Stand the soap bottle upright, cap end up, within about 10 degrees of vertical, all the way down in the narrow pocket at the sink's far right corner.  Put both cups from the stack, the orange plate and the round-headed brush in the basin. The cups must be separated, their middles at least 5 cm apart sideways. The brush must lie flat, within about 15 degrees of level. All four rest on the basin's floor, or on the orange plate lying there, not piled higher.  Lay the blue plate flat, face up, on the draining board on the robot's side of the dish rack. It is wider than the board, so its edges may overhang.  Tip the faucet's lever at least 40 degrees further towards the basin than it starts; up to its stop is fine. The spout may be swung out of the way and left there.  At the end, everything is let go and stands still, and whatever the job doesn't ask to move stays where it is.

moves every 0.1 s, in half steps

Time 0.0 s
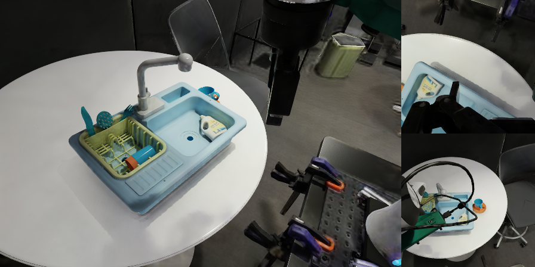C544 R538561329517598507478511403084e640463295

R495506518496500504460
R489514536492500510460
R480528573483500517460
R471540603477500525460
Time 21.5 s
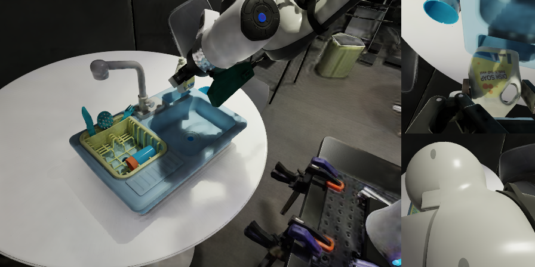C544 R498595405465570562432526431061e587474325

R474520497495488528490
R478522497493488526490
R482520501495488524490
R488516496495492516490
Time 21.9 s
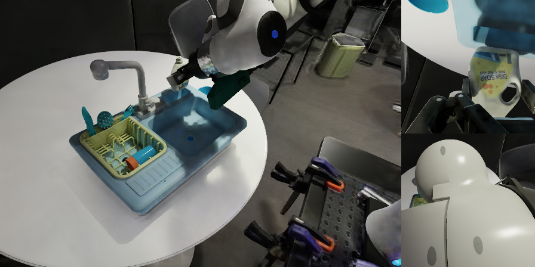C544 R495596408453564561433518428061e585475329

R494514488494494510490
R497512480494496504490
R499510478494496502490
R503510478496494500490
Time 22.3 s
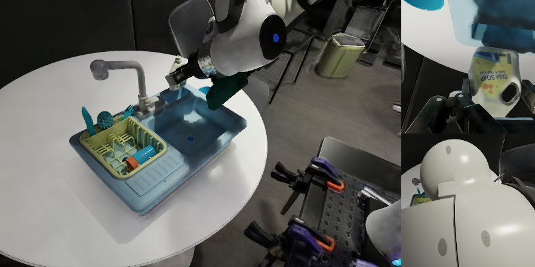C544 R494597408451563560432516428061e585476330

R505512478496494500490
R507512482496496498490
R508508486
R508506490
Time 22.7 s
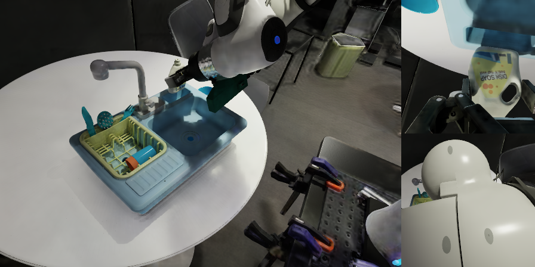C544 R494598407450563559434515427061e585476331

R508502492
R506500494
R504498496
R504496496
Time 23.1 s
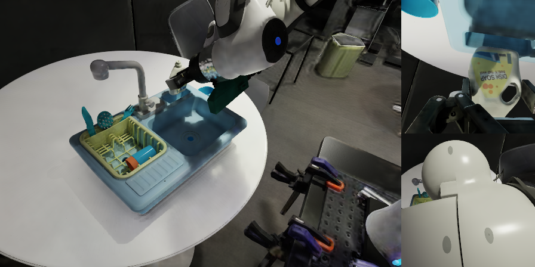C544 R494599406450564558434515427061e585476331

R502494498
R502494498
R502494500
R502496500
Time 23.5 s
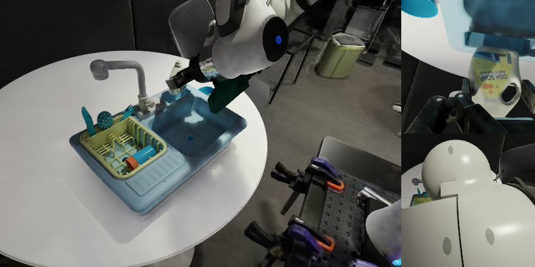C544 R494598406450564558434514426061e585476330

hold
hold
hold
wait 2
R500512502
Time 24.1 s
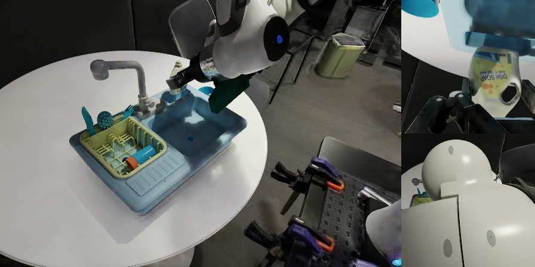C544 R495598405450564558434515426061e586476330

R500522504502498500490
R498534504
R496542506
R492554508
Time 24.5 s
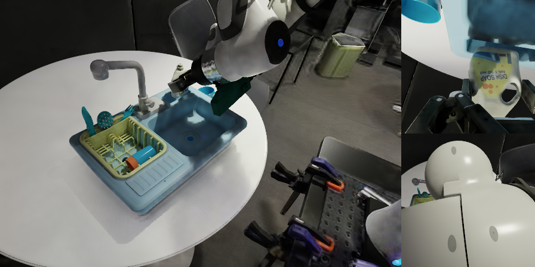C544 R496601405450565557435516425061e586476332

R490562506e481528539
R488566506e483532545
R494578504
R496564504
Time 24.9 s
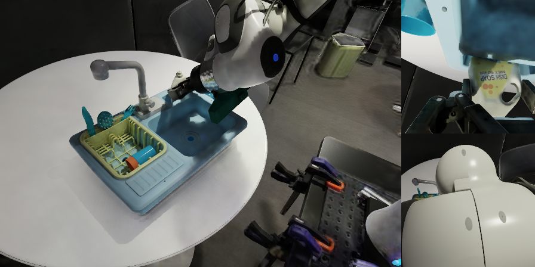C544 R496608406450564558435515426061e584479336

R492542504
R488524502
R486514502
R486514504
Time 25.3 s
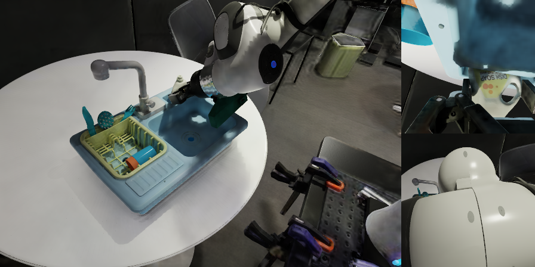C544 R496610405450565558435516426061e583480337

R488514504
R488512506
R490510506
R492506506
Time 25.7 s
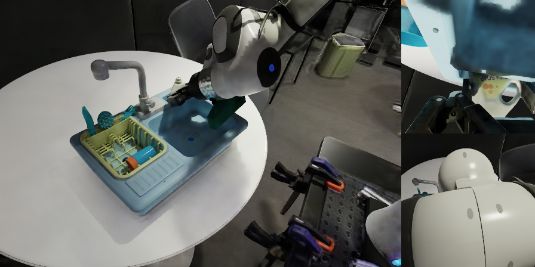C544 R495612406449564558435516426061e583481338

R494502504
hold
hold
hold
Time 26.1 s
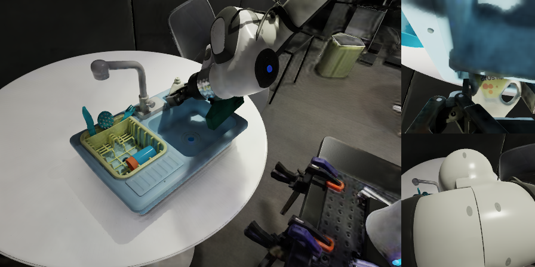C544 R494612406449564558435515426061e582482338

hold
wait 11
R502498498500500498514
R502498498500500498511
R502496498500500498511
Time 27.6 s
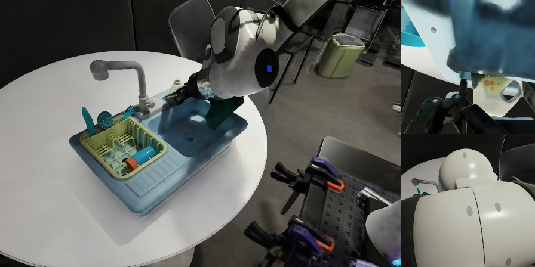C544 R494612406449564558434515426070e582482338

R502498498500500498505
R511484484e524484501
R521470475e538472491
R537450465500502494500
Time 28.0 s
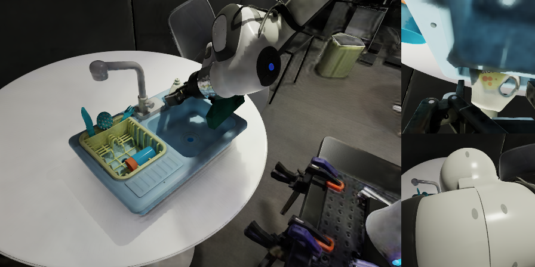C544 R494610405449564557435515426072e584480338

R553436462502502490500
R565442468503504474500
R571454476503504462500
R558472488503504464500
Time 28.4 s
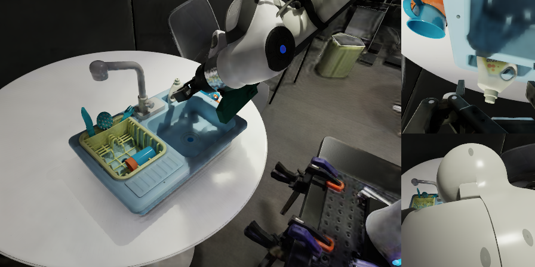C544 R502602401458569559436523427072e590474332

R552484494503502460500
R552494496501502458500
R558498500502504448500
R558498500502502450500
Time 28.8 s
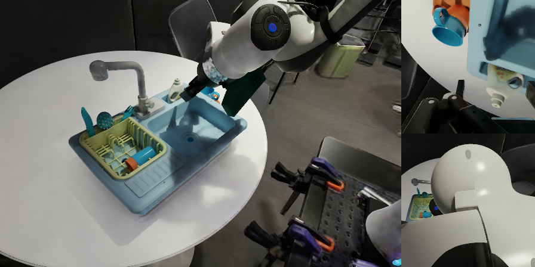C544 R507601400473576559440535428072e593471328

R572496504504504438500
R566496504504504448500
R580494503502506434500
R580498513490514436500
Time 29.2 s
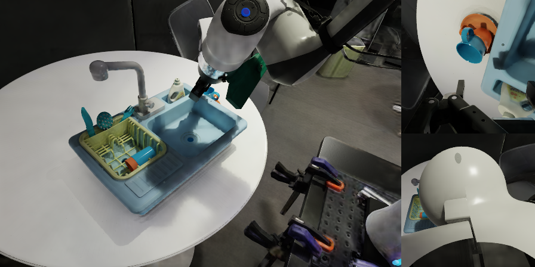C544 R516600401496579561450551430072e595470326

R579502523478524439500
R553510544457538467500
R530518565444552490500
R513528584436562510500
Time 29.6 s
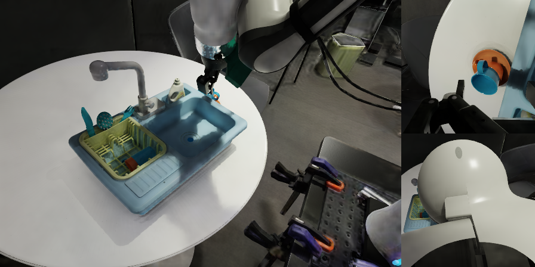C544 R526599406519589541443545431072e594471328

R503538596431566518500
R495544592433566522500
R485546584433564524500
R480544569439554522500
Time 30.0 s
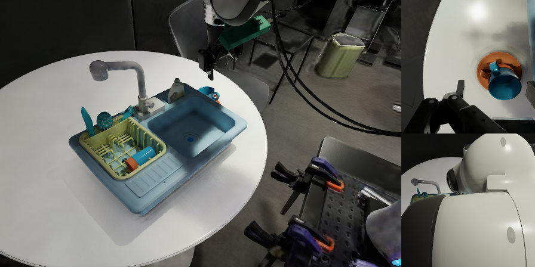C544 R529601419515599505417516446072e592477340

R474540557445548520500
R473534543456536515500
R473528531464528511500
R475522515476516507500
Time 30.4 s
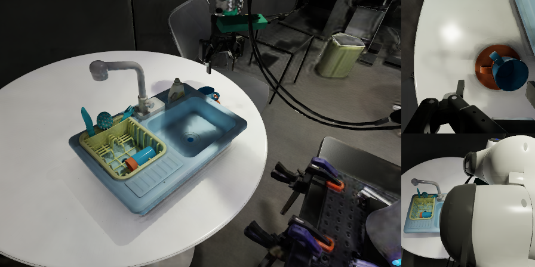C544 R528604427507599485408500462072e590485351

R478518505482508505500
R480514497488502504500
R484512493490500502500
R488510492490500502500
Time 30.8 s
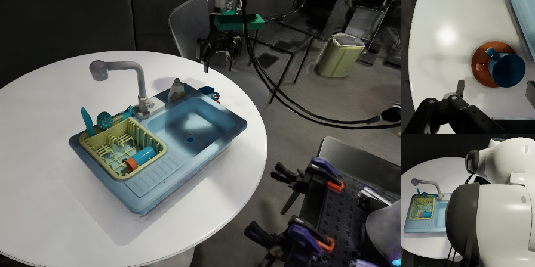C544 R526605427505598482407498464072e590487354

R492510494490500502500
R494510498492500502500
R496508500
R498506500
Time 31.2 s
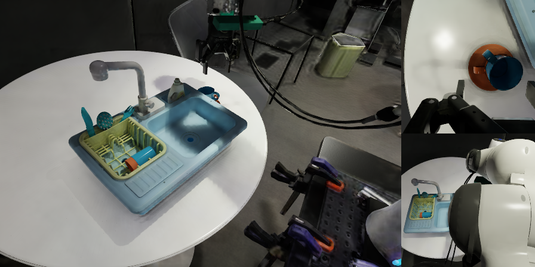C544 R526606427504598479407496464072e589488355

hold
hold
hold
hold
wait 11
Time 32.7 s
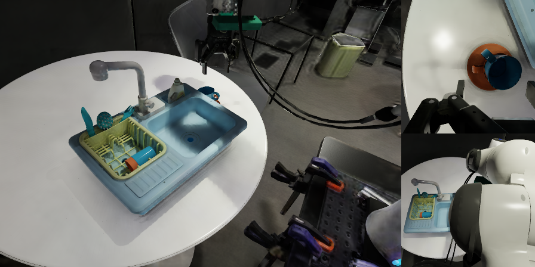C544 R525606427504598478407496464072e589489355

hold
hold
hold
hold
hold
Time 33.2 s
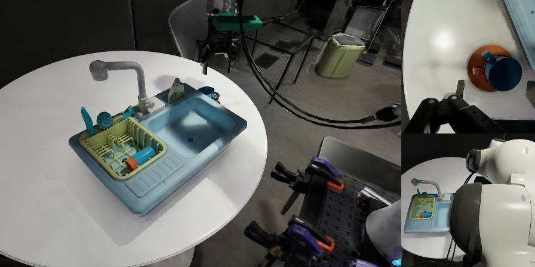C544 R525606426504597478407496464072e589489355

hold
hold
R496524504500494500460
R492548504500490500460
R490574502500486500463
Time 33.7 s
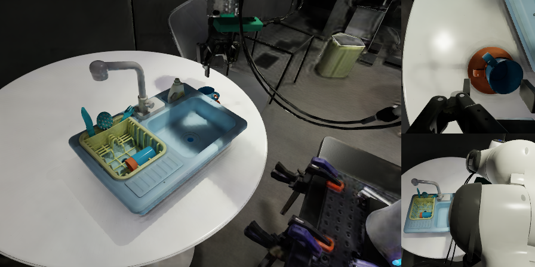C544 R526608426505597477408496462055e589489356

R486596504502484500473
R488594504504488500482
R490584506504490500492
R492556508504494500500
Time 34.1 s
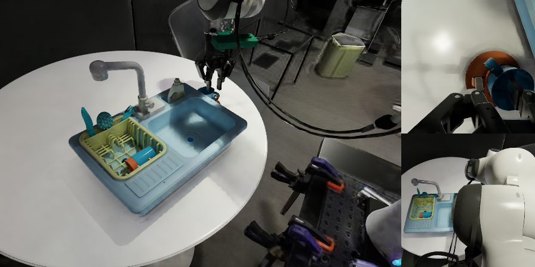C544 R525619424506597476409495459032e587493358

R492532512506494500500
R492518514506496500500
R491512516506496500500
R494512514506496500500
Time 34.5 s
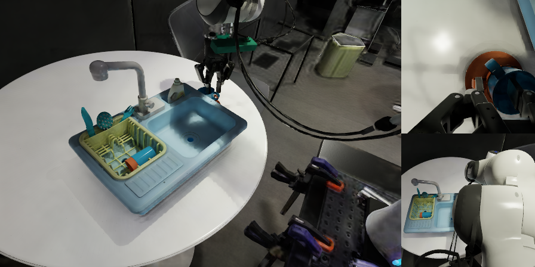C544 R525621424506597477409495458032e586495359

R494512514506496500500
R494512512
R496510508
R498508506
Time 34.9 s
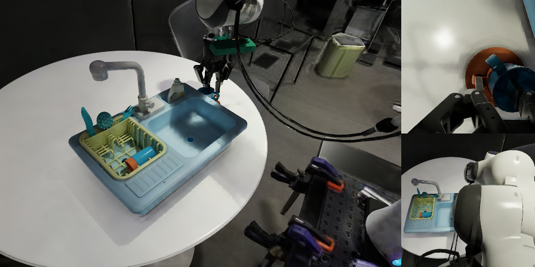C544 R525622425506598479410496456032e586495359

R498504504
R498500504
R498498504
R498496504
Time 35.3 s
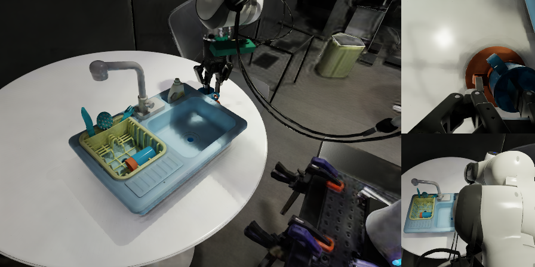C544 R525622425506598479410496456032e586495359

hold
hold
hold
hold
hold
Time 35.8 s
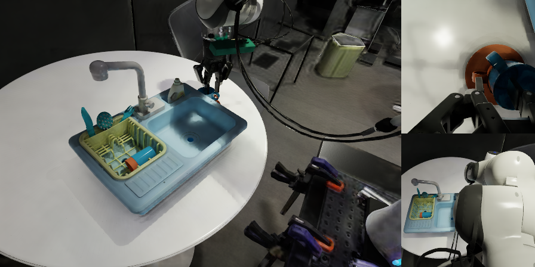C544 R524622426506598479410496456032e586496360

R502500498498500498469
R502498498498500498469
R502498498498500498471
R502498496498500498481
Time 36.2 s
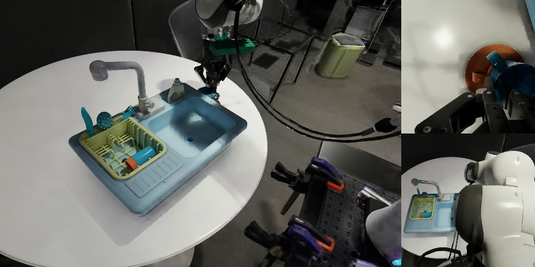C544 R524622426506598479410496456007e586496360

R500498498498500500491
hold
hold
hold
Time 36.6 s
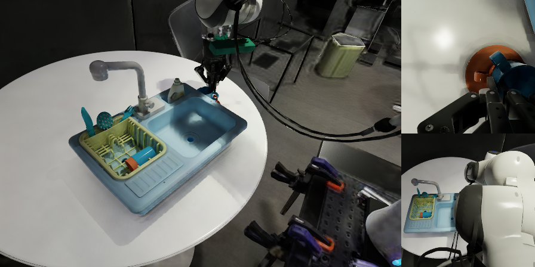C544 R524622425506597479410496456004e586496360

R500480498
R500462498
R502430500
R504404498
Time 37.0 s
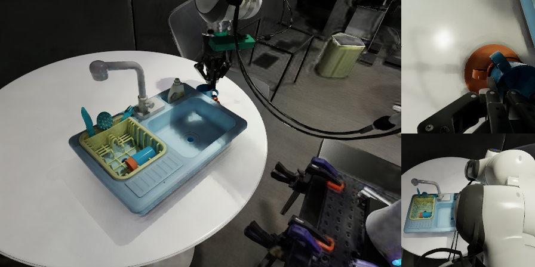C544 R524618426506597478410496456004e587495359

R506382494502504500497
R506372490504506500497
R503392474506518500497
R499414458508528502497
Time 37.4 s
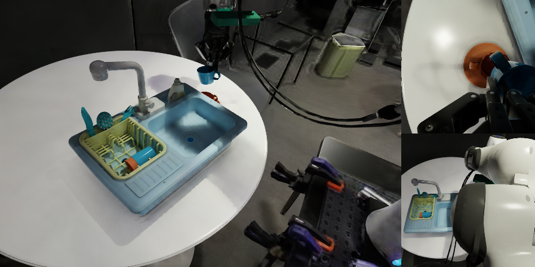C544 R523602426505598479408496461004e590488355

R494450428512550504497
R491476402514568506497
R484492379520586511497e532414387
R484496365522596511497e534414375
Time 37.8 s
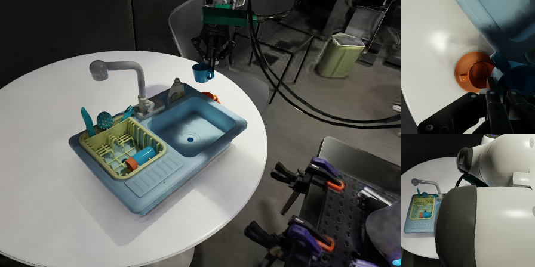C544 R518598416498599486400497493004e593480346

R488494362524600513497
R496490366524600513497
R504494384522590513497
R511498402520580513497
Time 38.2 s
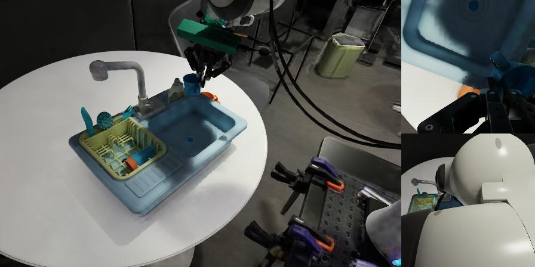C544 R513599398491600499408492538004e595472333

R518520431518562511497
R520540451514548508497
R521560471510530506497
R520572487508518504497
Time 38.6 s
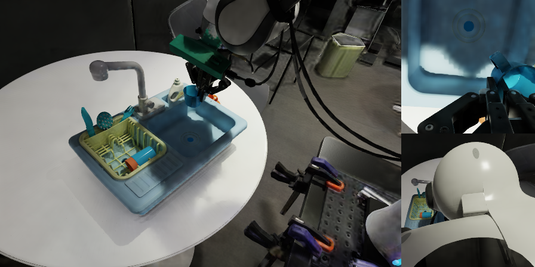C544 R513605390489599506419487558004e595471329

R516578499506510504497
R512580504506506504497
R508570506504504504497
R506558506
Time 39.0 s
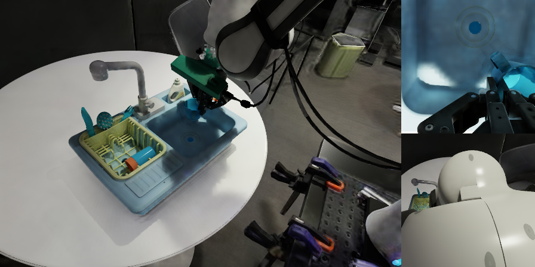C544 R514616389489599507421487560004e591474333

R506534506
R504516506506502502497
R502502508506502504497
R502496508506500504497
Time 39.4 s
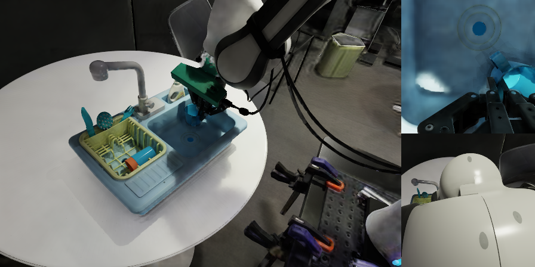C544 R515620389489599507421487560004e588476334

R502496508506500504497
R504496508
R506498506
R506500500
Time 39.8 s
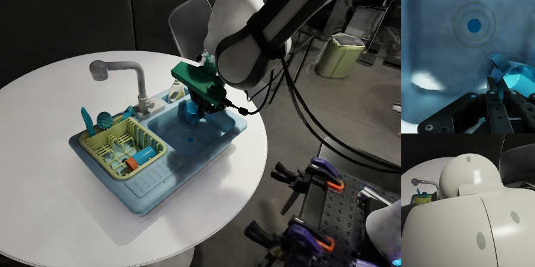C544 R514619391488599509421485560004e588476334

R506500496
R506498496
R504498496
R502496498
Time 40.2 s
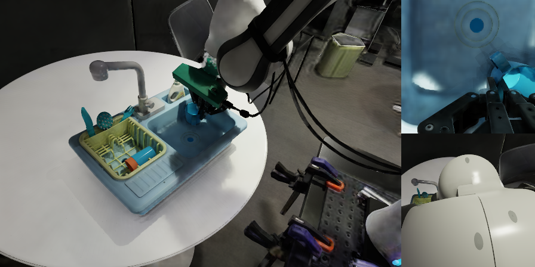C544 R515620390487599509421484560004e588476334

R502494500
R500494500
R502494500
R502496498
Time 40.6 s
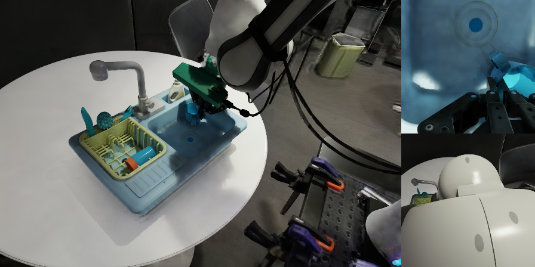C544 R515619390487599509421484560004e588476334

hold
hold
hold
hold
hold
